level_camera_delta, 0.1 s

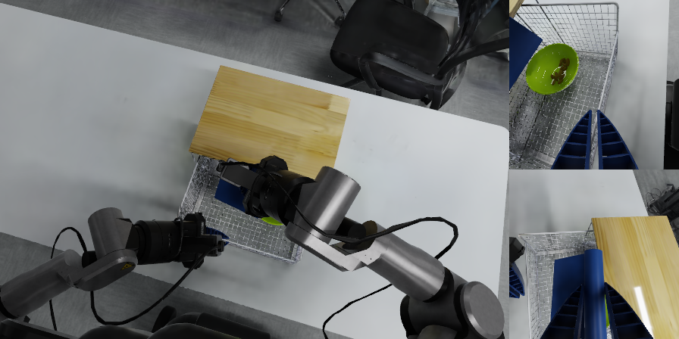R -17 772 224, -43 79 43, 42 -25 87, 26. L -77 903 106, 69 72 10, -2 15 -99, 7. Camera 1054, 0 95 30, 100 0 0

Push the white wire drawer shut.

R450530491492505505474 L494519473490478498493
